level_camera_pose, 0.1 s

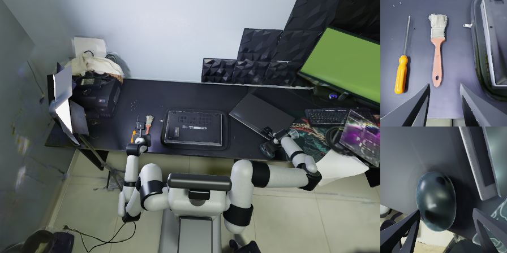R 510 1137 545, 2 99 16, 88 -10 47, 73. L -256 1094 593, 4 72 70, 100 0 -5, 40. Camera 1191, 1 85 52, 100 -1 0
R627784386502599516588490547073 L436773398504572570600500495040

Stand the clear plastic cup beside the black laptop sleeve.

R633778388503597524594489533074 L436773398504572569600500495041
